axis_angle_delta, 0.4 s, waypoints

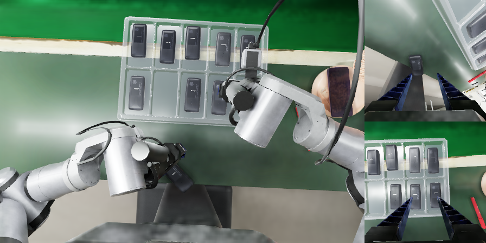R 361 -149 103, 38 -1 -93, -3 -100 0, 67. L 136 28 82, -8 -28 -96, 70 -70 14, 69. Camera 218 5 854, 5 0 -100, 5 -100 0

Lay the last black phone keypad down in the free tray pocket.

right position: 0.0 0.0 0.0; rotation: 0.20 -0.48 0.86 0.1; gripper: 6.8
left position: -2.6 0.4 -1.2; rotation: 0.87 0.45 0.18 8.6; gripper: 7.0
